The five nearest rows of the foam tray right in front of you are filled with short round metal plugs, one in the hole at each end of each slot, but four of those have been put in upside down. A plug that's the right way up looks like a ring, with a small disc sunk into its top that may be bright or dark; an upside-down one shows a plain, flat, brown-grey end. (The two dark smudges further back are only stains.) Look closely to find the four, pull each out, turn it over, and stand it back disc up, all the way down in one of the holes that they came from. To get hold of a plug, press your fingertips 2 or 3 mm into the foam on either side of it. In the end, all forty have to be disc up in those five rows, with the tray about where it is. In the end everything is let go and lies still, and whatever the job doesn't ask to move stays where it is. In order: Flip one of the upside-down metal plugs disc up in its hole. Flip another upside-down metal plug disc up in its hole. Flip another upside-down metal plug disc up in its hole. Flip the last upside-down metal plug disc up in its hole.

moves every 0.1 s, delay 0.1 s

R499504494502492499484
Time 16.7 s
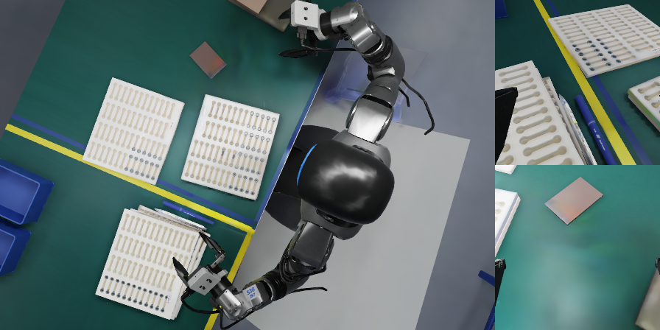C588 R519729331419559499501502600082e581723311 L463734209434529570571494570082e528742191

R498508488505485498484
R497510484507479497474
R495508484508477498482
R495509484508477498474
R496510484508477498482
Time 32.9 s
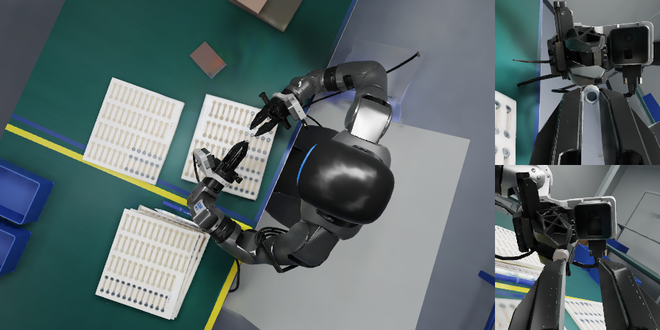C588 R504736278430471435452451573017e571730309 L500739272564504577550421463008e499735207

R502497534500513499500 L507513513495510520500
R501499535500513498500 L507512514496511521500
R500499535500513498500 L507512514496511521500
R500499536500513498500 L507512514496510521500
R501499536500513498500 L507513513496510521500
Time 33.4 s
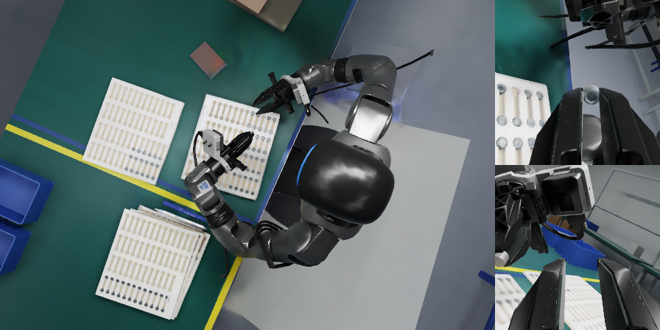C588 R504735292419473448464452580017e575727310 L503744277570529565565436459009e495731213

R501499536500513498500e508496499 L507512513496510521500
R500500536500514498500e508497498 L506512513496510521500
R499500537500514498500 L506512513496510521500
R499501536501513497500 L505513513497510522500
R499501537501513496500 L505513512497510522500
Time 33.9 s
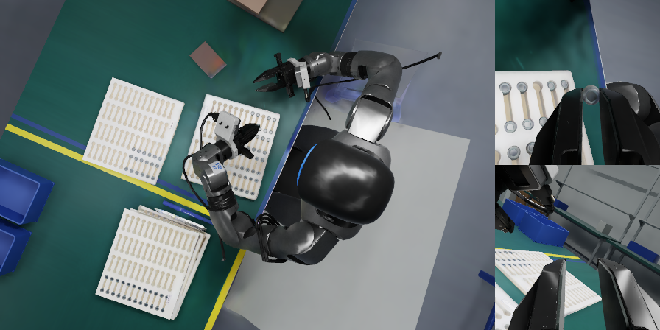C588 R504735306411475463478453586017e577725311 L507749283567553552574453451009e492728220

R499501537501514496500 L504514512497511522500
R499501538500514497500 L504514512496510522500
R499501538500514497500 L503515511496510522500
R499500538500514497500 L502515510496509521500
R499499526501509498500 L501516509496510521500
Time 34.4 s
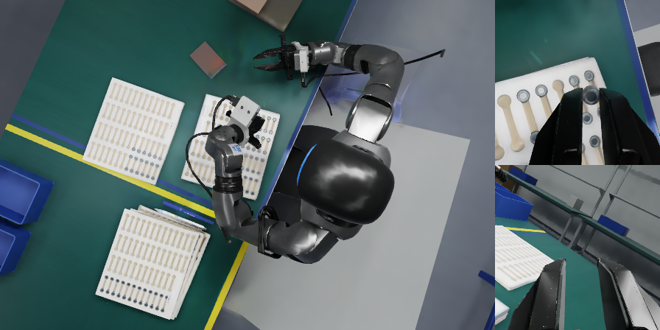C588 R504735320404479480491455589017e578724312 L510756287555574538576474441009e491724228

R500499515501506499500 L500516510497509521500
R500499507e502502497 L499517508497509522500
R501500505 L498516507497508521500
R501500502 L497511505498506515500
R501501502 L495509504498505513500
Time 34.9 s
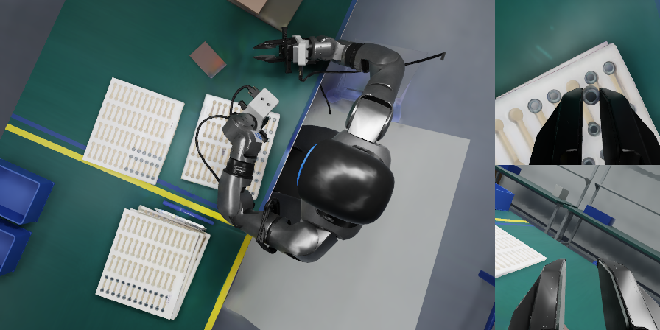C588 R504735323403479484496454589017e578723312 L512763289538589526571490430009e493721235

L495507504499504511500
L496506505500504512500
L496506504500504511500
L495503504500502509500
L495503504501501505500
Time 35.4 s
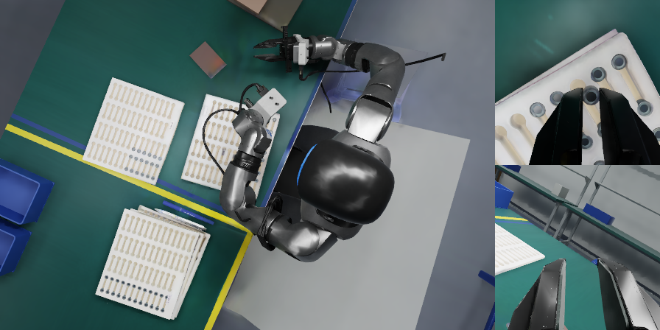C588 R504735324403480485496454589017e578723312 L512766289528594521567497426009e494721238

L495504504501499503500
L495503504
L496500504
L496498504
L496498504
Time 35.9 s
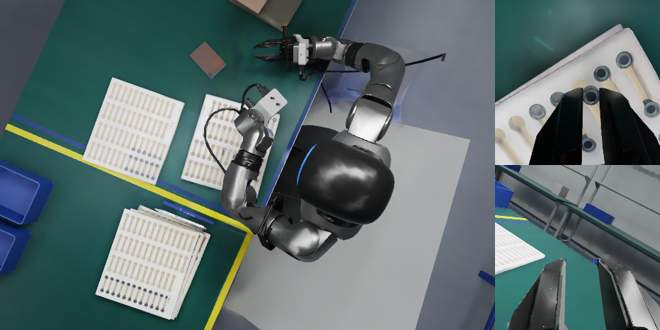C588 R504735324403480485496454589017e578723312 L512768289526594521567497426009e494721238

L497498504
L497498504
L497498503
L498498503
L499498502
L499498501
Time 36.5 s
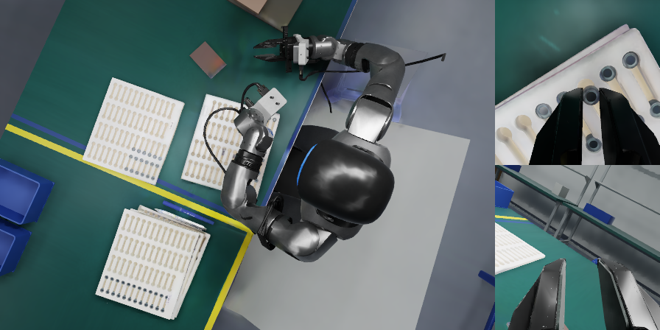C588 R504735324403480485496454589017e578723312 L511768290525594522568499426009e494721239

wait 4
L500503501
L501506501
L500508501
L501508500
L501507499
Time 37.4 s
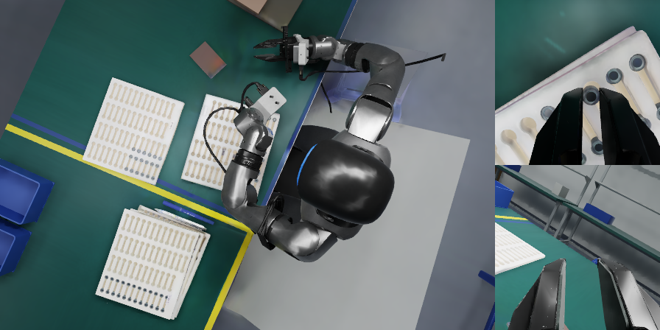C588 R504735324403480485496454589017e578723312 L511769291525594523568500427009e495721239

L501506499
L502504499
L501503499
L502503499
L501503499
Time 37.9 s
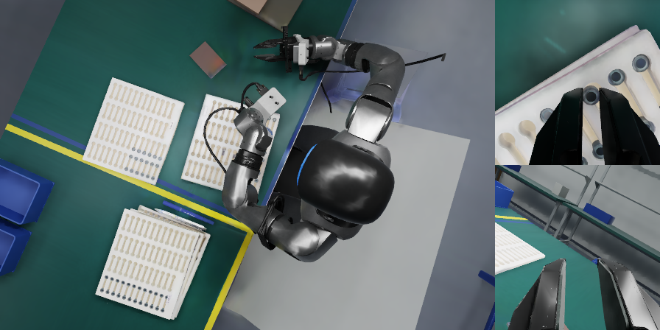C588 R504735324403480485496454589017e578723312 L511770291525594523568500427009e495722239

L501503499
L501502499
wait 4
L501500500
L502500501
L501501501
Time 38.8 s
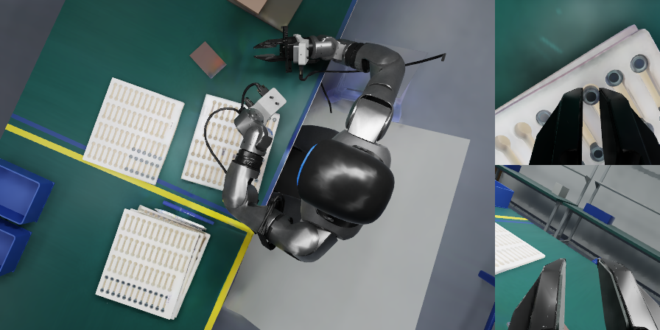C588 R504735324403480485496454589017e578723312 L511770291525594522568499426009e495722239

hold
hold
L500501500
L500501500
L500502500
hold
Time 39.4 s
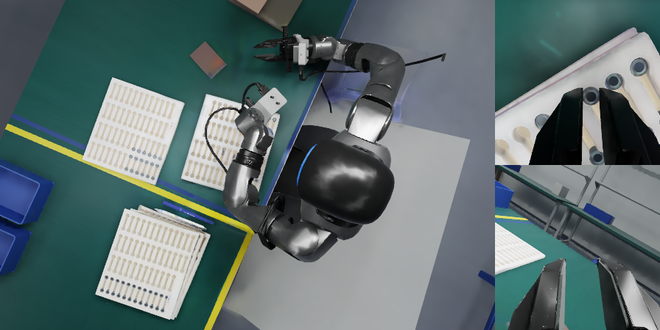C588 R504735324403480485496454589017e578723312 L511771291525594522568499426009e496722239

L500502500
hold
L500502500
hold
hold
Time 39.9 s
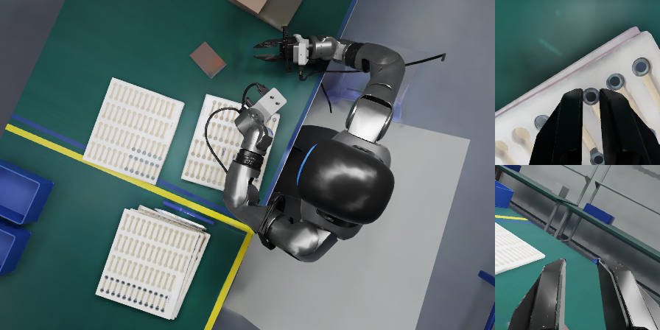C588 R504735324403480485496454589017e578723312 L511771291525594522568499427009e496723239

hold
hold
L500501500500501500510
L500500500500501500510
L500500500500500500507
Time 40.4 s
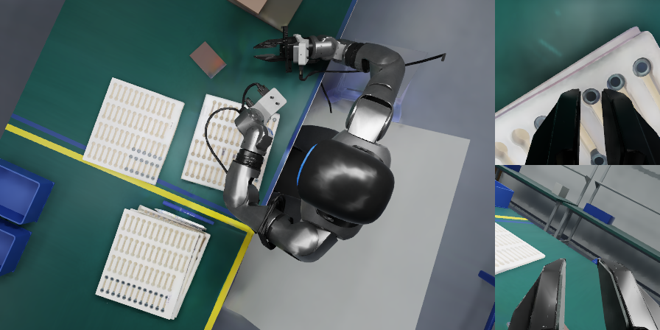C588 R504735324403480485496454589017e578723312 L511772291525594523567500426017e496723239

hold
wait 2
L501495499
L501490499
L495483488501506500500
L489478478501511500500
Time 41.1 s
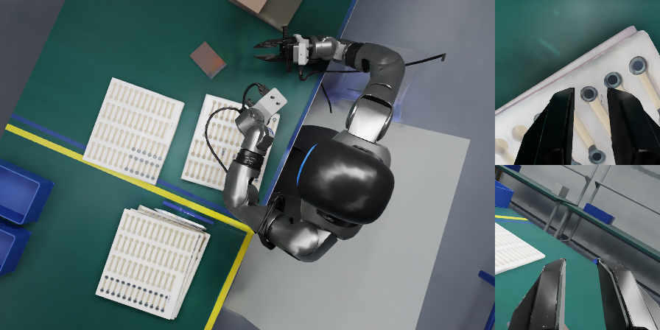C588 R504735324403480485496454589017e578723312 L511769290525594522567499425018e494721237

L485482468501515500500
L489487466502518499500
L493494476501513499500
L495497478502512499500
L495499479501511499500
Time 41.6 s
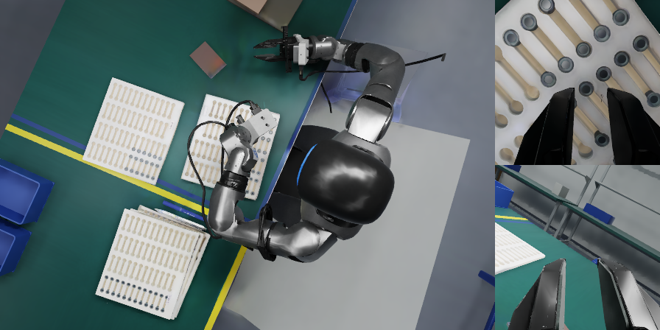C588 R504735324403480485496454589017e578723312 L505765277529594517552499414018e487717225

L490500476501511499500
L495499486501509499500
L496502489501507500500
L496504491501506500500
L494505490501505501500
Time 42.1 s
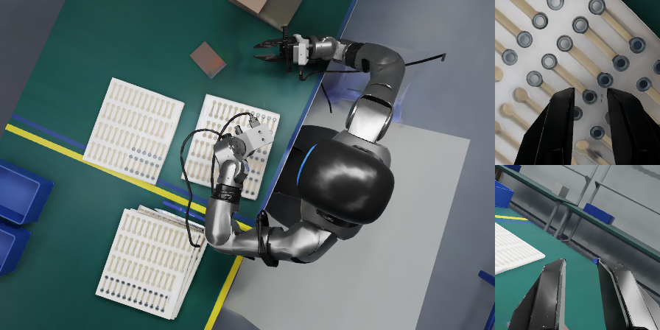C588 R504735324403480485496454589017e578723312 L502766269532594513541498409018e486716219

L494504492501504501500
L494504493501503501500
L495503493501503500500
L494503494501503500500
L494503494501503501500
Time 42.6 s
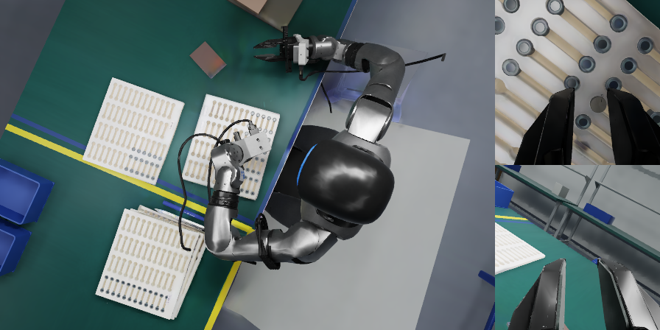C588 R504735324403480485496454589017e578723312 L500767265533594511536499407018e486716215

L495503496
L496502497
L497500499
L497500499
L497500500
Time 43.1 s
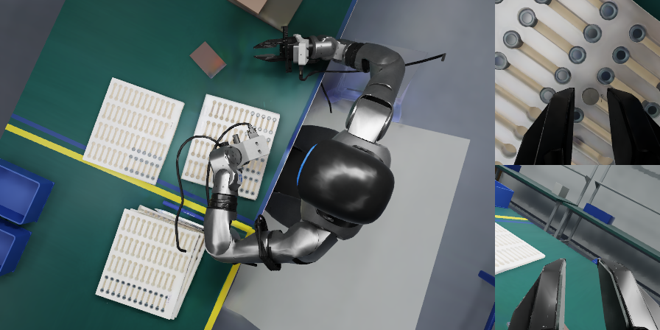C588 R504735324403480485496454589017e578723312 L500768264532594511534499406018e486716214

L497500500
hold
hold
hold
hold
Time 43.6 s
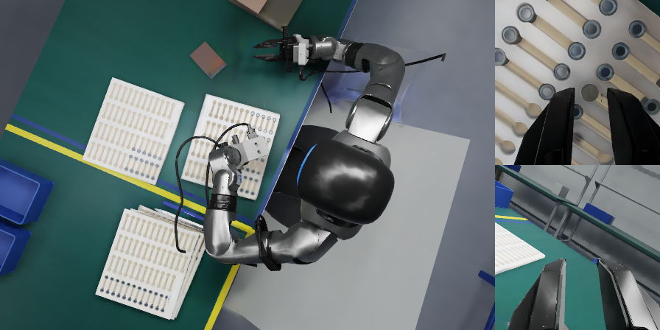C588 R504735324403480485496454589017e578723312 L499768264532594511534500406018e486716214

L500502500
L500504499
L500506499
L500506499
L500506499
L501505500
L501505500
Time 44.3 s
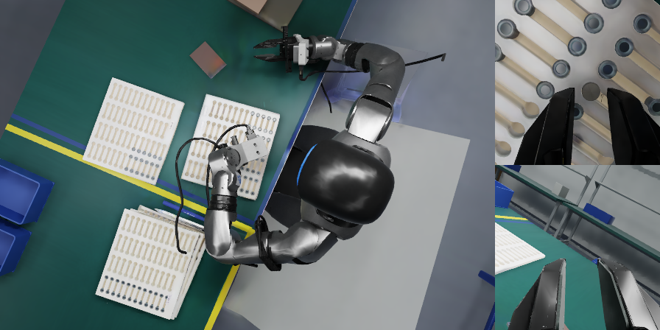C588 R504735324403480485496454589017e578723312 L499770264532594512535500406018e486717214

L502505500
L502504500
L502502500
hold
hold
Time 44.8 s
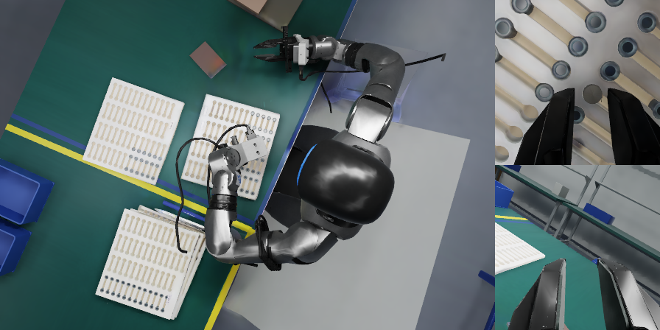C588 R504735324403480485496454589017e578723312 L499771264532594512535500406018e486718214

hold
L501501500499501499489
L501500500500501499489
L500500500500500500495
hold
hold
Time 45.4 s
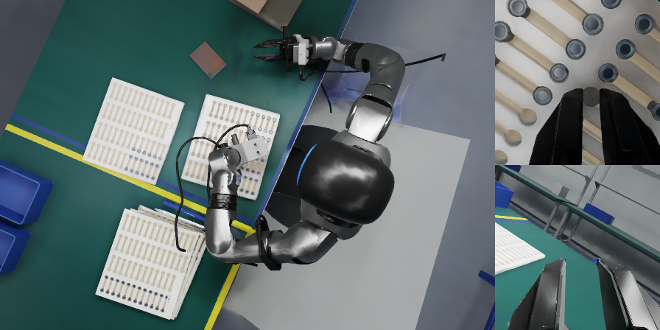C588 R504735324403480485496454589017e578723312 L499772264532594511534500406009e486718214

hold
L500498500
L500496500
L500492500
L500489500
L500485501500496493500
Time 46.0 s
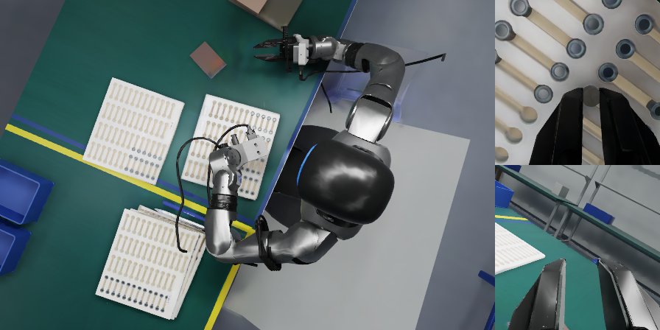C588 R504735324403480485496454589017e578723312 L499770264531594511534500406008e486717213

L500484501501491486500
L499482501501488481500
L499482501501487479500
L500482502501487479500
L500482502501486479500
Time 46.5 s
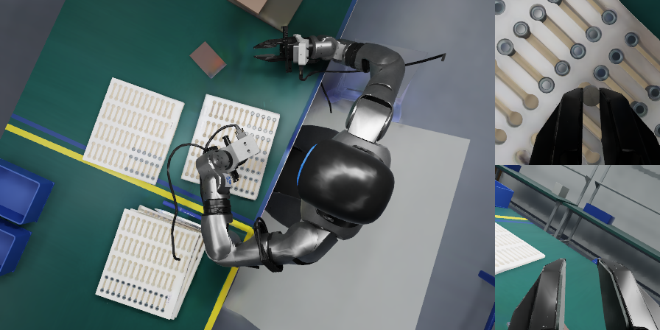C588 R504735324403480485496454589017e578724312 L499764264551584517547490413008e486717211

R501500490500496501500 L499482501501486480500
R502500480500492502500 L499482501501487480500
R503500472500489502500 L498482501501487479500
R504500469500488502500 L498481501501486479500
R504500469500488502500 L498481501501486479500e500496494
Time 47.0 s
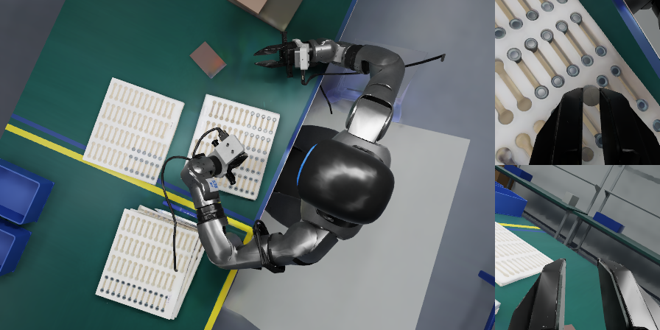C588 R505735317405478476488454588017e578724311 L499758264568567529559474423008e487718209

R503500469500488503500 L498481501501486479500e500496494
R503500468500488502500 L499482501501487479500
R503500468500487502500 L499482501502487479500
R503499468500487503500 L498481500502486479500
R503500469499488503500 L497481501502486480500
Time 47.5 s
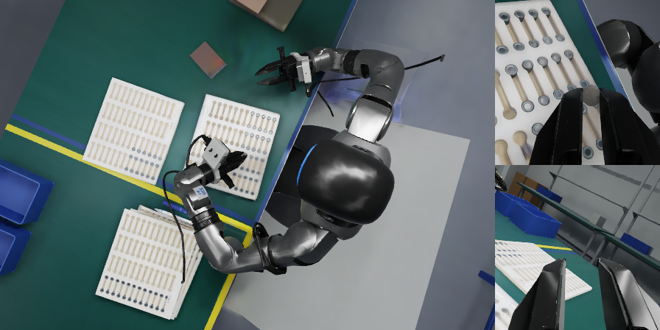C588 R506735305411475461475453585017e578726310 L498752263577545544563456436008e488718207

R503499468500488503500 L497480501501486480500
R502499468500487502500 L497480502501487479500
R502499468500487502500e498509492 L498480502502486479500
R502499468500488503500e497511491 L498481502502486479500
R501499469500489503500 L498480502502486480500
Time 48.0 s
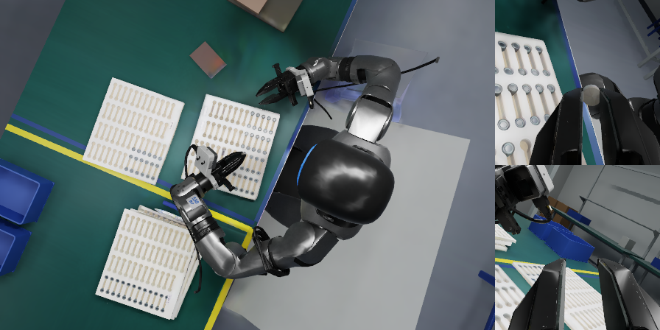C588 R506735292420471447464453580017e577728309 L497746264576523561559438449008e489720203

R501500470501488502500 L499479503502487480500
R501500468500487502500 L499479503502487480500
R501501468499487502500 L500479503502487479500
R501501477500491501500 L500484503503492486500
R500500479500492501500 L501485504503493488500
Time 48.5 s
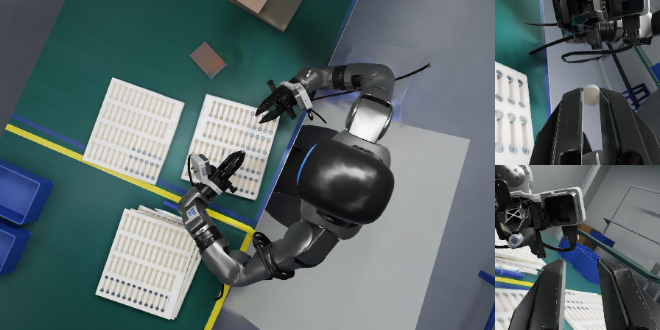C588 R506735282430469436454451574017e574731306 L498739264567503574549423459008e492721198

R500500480500492501500 L502487504502493489500
R499500479499492501500 L503487504502492487500
R500500485500494501500 L501489502502495491500
R499500487500495501500 L502491503502496493500
R498500487500495501500 L502493503502496494500
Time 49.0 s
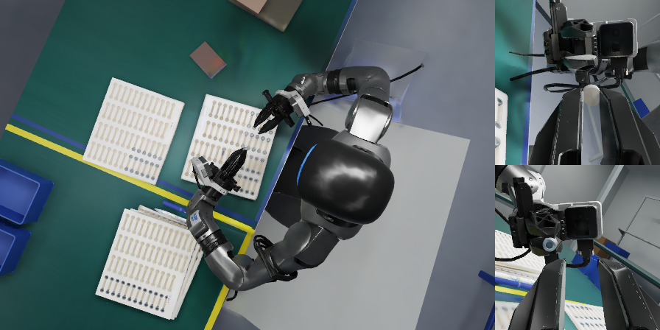C588 R505735276435469431449450570017e572733306 L498737266560495580542417463008e494723196

R498500487500495501500 L503494503502495493500
R498501488500495500500 L502493503502496493500
R498500488500495500500 L502493503502496493500
R498500488499495500500 L502493503502496493500
R499500490499496501500 L502494502502497495500
